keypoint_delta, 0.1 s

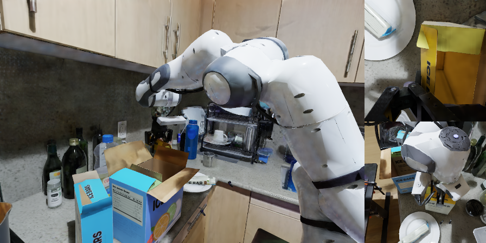R -94 288 819, 1 100 1, -77 2 -63, 68. Camera 478, 1 17 99, 100 -7 0

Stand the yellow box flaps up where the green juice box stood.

R501501498497500496504500502
